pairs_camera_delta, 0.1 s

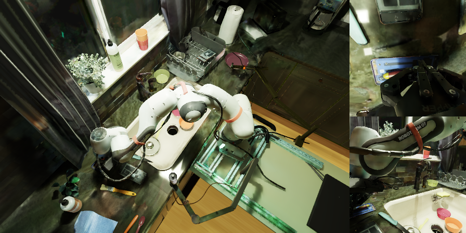R -417 278 1182, -20 57 79, -52 62 -58, 3. Camera 1182, 0 -52 -85

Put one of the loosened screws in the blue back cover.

position x=-10 y=+5 z=+6 rotation rx=+1.4 ry=+0.1 rz=+1.1 grip=-3
